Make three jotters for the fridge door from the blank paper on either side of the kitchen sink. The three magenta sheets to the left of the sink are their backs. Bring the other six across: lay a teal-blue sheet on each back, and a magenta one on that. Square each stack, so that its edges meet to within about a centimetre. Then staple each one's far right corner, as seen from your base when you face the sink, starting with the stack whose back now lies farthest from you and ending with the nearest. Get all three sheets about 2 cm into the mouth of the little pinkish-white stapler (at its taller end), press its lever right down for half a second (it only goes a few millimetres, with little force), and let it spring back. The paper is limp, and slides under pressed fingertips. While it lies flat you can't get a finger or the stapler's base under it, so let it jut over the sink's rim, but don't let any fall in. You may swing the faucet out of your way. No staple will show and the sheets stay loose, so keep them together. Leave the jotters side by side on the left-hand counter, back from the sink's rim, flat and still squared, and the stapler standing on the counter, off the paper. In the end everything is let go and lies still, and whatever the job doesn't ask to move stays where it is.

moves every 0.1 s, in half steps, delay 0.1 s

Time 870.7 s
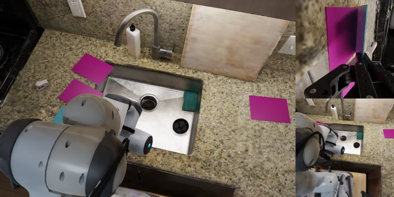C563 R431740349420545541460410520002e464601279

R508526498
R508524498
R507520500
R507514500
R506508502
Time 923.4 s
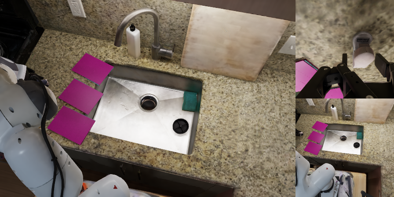C563 R375748404538588527443500582043e419631309

R500500500500500500462
R500500500500500500471
R500500500500500500473
R500500500500500500473
R500500500500500500473
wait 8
R500466500
R500430500
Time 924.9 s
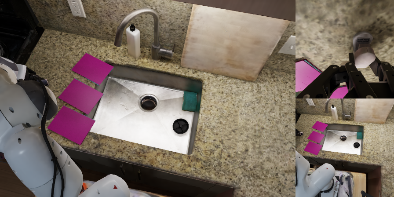C563 R375748404538588527443500582027e419630309

R501398498
R503378495
R503408492
R500448488494498498490
R498486485491498499490
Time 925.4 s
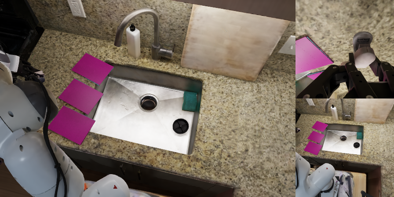C563 R375731406539587530444497582027e422625305

R498508485491500499490
R498512485491500499490
R496510488490500501490
R494506494493498500490
R494504498
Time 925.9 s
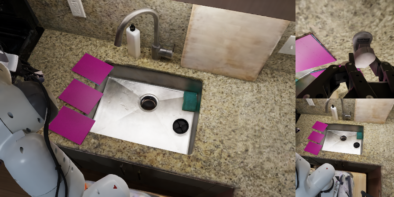C563 R376731404539588528444499583027e422623304

R495502504
R497500505
R497500508
R497500508
R498502506
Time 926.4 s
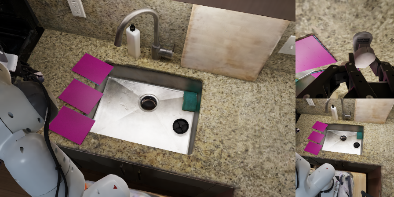C563 R375731404539588527443500582027e422623304

R500502504
hold
hold
hold
hold
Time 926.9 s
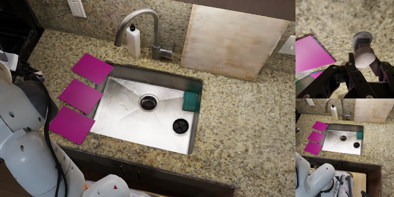C563 R375731405539588527443500582027e423624305

R525502509500510500490e506500506
R594510531499534502490e526502523
R689522553500568504490e553506543
R783534568502604504490e584510562
R729530553502584504490e569510551
R761534537503598502490e583512552
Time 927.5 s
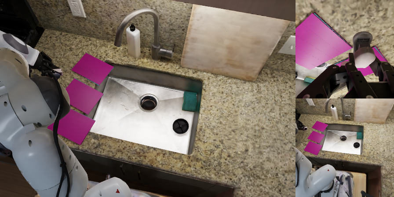C563 R403733411545589511472502596027e430625310

R771536506504610500490e590512548
R786534482504622498490e603512544
R707524484504588498490e576510529
R673520477505576496490e569508522
R606514475505558496490e542506512
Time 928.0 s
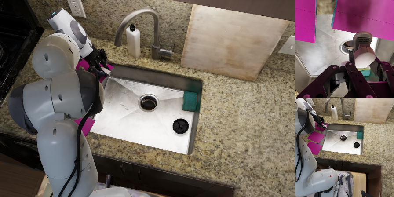C563 R455739413542589482534503594027e447627319

R551508480503540495490e520504506
R516504489505522496490
R495500497505512496490
R489500498504508498490
R494498498502506497490
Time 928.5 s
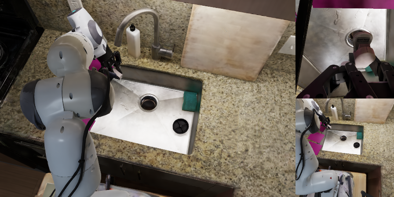C563 R465741410539589475551502586027e453627320

R498498499502506497490
hold
hold
hold
R505514508
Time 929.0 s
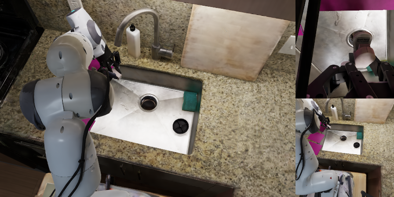C563 R464741410539589475553500585027e452628321

R508526514
R510534518
R510528518
R512526519
R510522521
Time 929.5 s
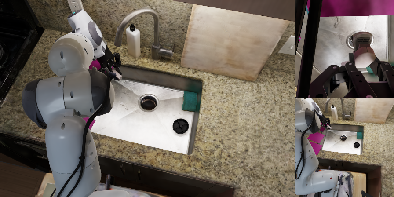C563 R465744411540588474553501584027e452630322

R509520520
R509520520
R509520520
R510522521
R510518518
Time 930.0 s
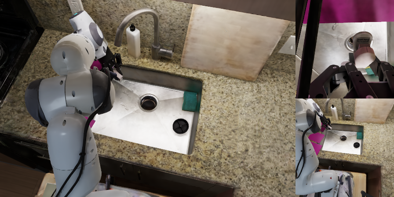C563 R465748413540588473554501584027e452633325

R508514517
R508510514
R508506514
R507504511
R507504511
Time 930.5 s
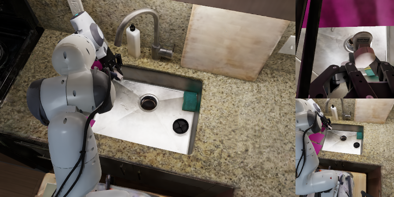C563 R466749414540588473554501584027e452634326

R506504509
R506504506
R503502502
hold
hold
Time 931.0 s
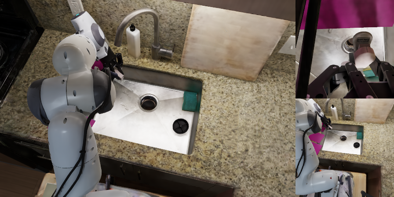C563 R466750415540588475554500584027e452635326

hold
R500500504
R497500512
R495500518500496500490
R493502522
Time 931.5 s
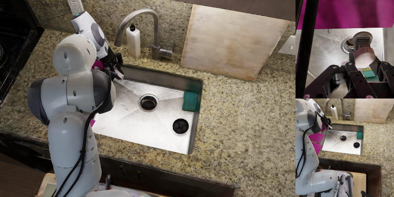C563 R466750415540588475553500585027e452635326

R493502519
R493502519
R491502518
R492500516498498499490
R494500510
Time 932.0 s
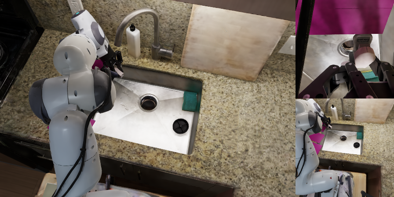C563 R466750419539589477551499586027e452637327

R495498504
R496498500
R497496498
R497496498
R497496498
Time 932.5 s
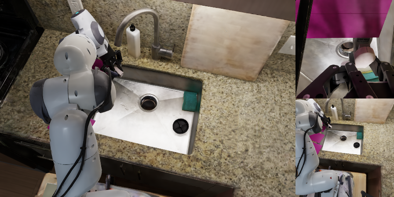C563 R465751420539589477551499586027e452638328

R497496498
hold
hold
hold
hold
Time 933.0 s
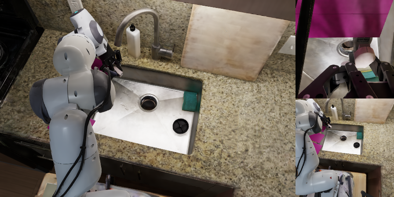C563 R465750420540588476551500586027e451639328

hold
R497502501
R496502502
R492502505
R490500508
R487500509
R487500509
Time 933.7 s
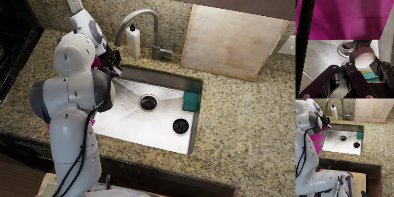C563 R464750420540588476551500586027e451639329

R487500509
R486502510
R490502508
R492502505
R496502502
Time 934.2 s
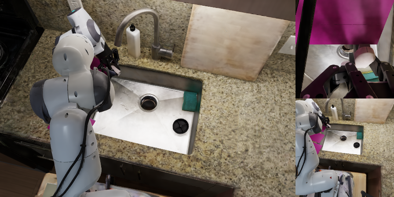C563 R462750422540588476550500586027e450641329

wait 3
R493500503
R490500505
R487500506
R484502506
R483502508
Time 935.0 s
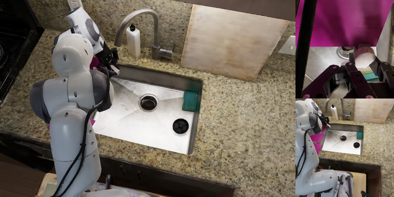C563 R461750423540588476550500587027e450642330

R483502508
R487502506
R491502504
R494502501
R496502500
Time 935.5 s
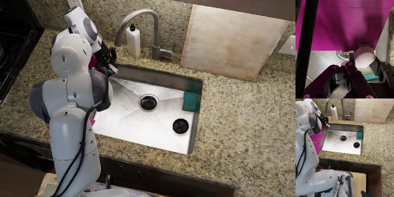C563 R459750424541588476550500587027e449643331

R496502500
R496502500
R496502500
hold
hold
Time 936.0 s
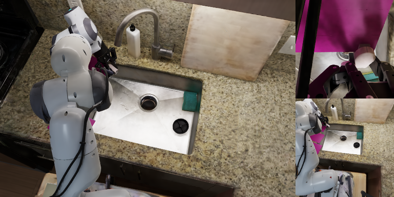C563 R458750424541588476551500586027e449644331

hold
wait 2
R501488498
R501476498
R501464498
R501456498
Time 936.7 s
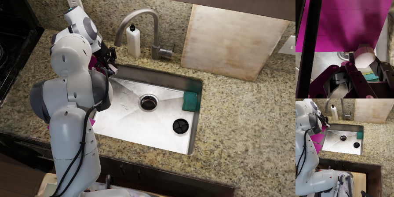C563 R458750424540588476551500586027e449644331

R499462497
R499470494
R500480493
R501486491
R491490504497490501490
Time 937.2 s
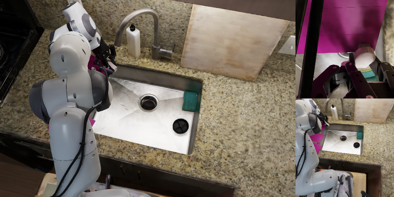C563 R458746425540588476552499585027e449643330

R479490515497482501490
R468492527500476500490
R465496537500472500490
R467500545499470497490
R471504550500468496490
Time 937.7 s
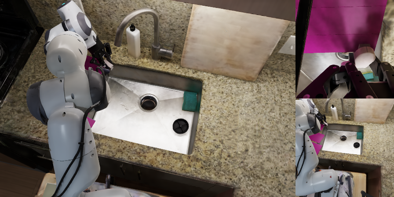C563 R452744427540589479545501590027e447643330

R476508553500468496490
R476508553500468496490
R477508554500470496490
R479506553502472494490
R484504547502476494490
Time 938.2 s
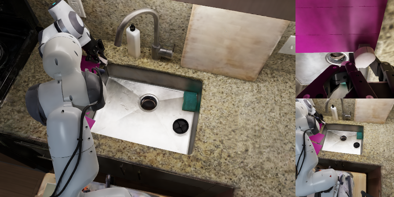C563 R445745434542589486530501595027e444648332

R489506540502480494490
R495506535500482496490
R497506531500484496490
R502506527500486496490
R502510523502488494490
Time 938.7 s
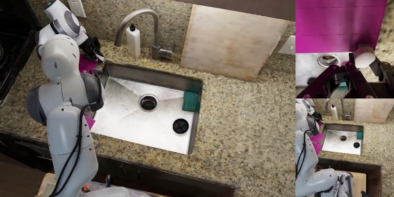C563 R441746438543590489522501598027e442653333

R504514519500490493490
R504516517500492493490
R506514516502492494490
R508508514502494494490
R509504515502494494490
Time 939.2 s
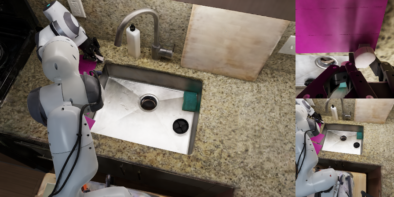C563 R440748439544589490520501598027e441656334

R510504514500494496490
R510504514500494496490
R510504514500494496490
R510504511500494496490
R507504507
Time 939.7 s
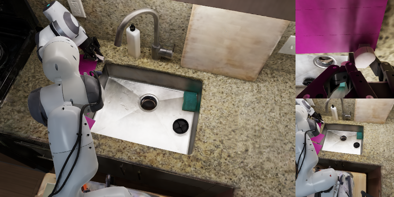C563 R440748440545589491518501598027e441657334

R504504505
R502504501
R502504501
R502504501
R502504501
R502504501502500501515
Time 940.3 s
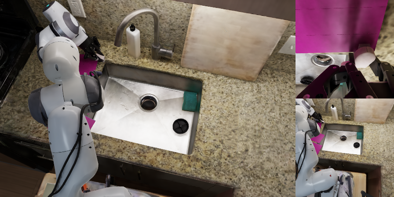C563 R441748441546588492517500599027e441658335

R502504501502500501515
R502504501502500501515
R500502500502500501508
R497496501
R498492499
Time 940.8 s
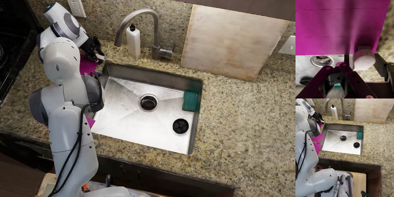C563 R441750441546588492517500599042e441659335

R497490498
R498490496
R499490494
R499492494
R499496494
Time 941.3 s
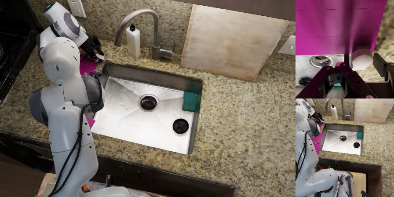C563 R441749442546588493516500599042e441658335

R500474493500502507500
R498452492500502514500
R489444495503502525500
R480444494503502533500
R469464492502500534500
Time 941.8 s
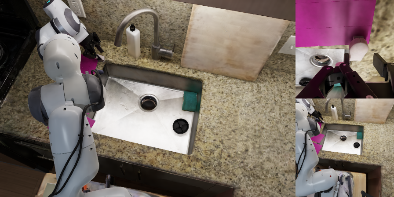C563 R441743443541591494517498598042e443653334

R466484490500498531500
R466502490498498525500
R468512491498498522500
R471512493499498521500
R482510495499498516470
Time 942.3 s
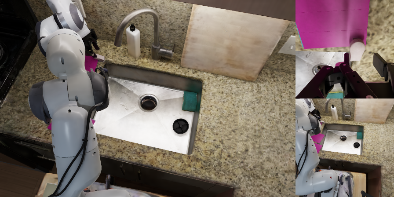C563 R436739442528596496518499598042e447646332

R490504496498498511470
R495502497497498508473
R495502497497498508482
R492502497497498508491
R495504497497498508500
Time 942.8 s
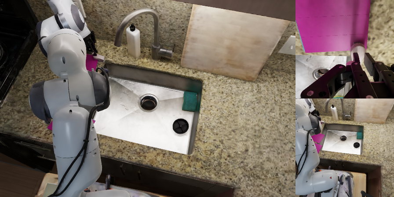C563 R434739442525597497518499598012e448646331

R497502498
hold
hold
hold
hold
